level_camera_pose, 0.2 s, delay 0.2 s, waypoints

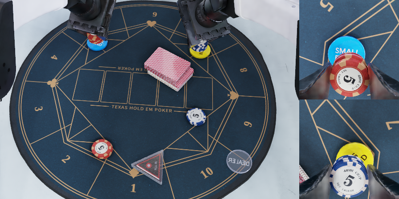R 112 687 635, -22 83 51, 93 1 38, 39. L -127 684 655, 16 83 53, 95 1 -31, 39. Camera 731, 0 83 56, 100 0 0
R528672409478583551593501538039 L468671414516583553595501469039

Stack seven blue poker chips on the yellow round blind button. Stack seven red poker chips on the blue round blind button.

R529673410478583552593502537000 L468672416517581556595501470000
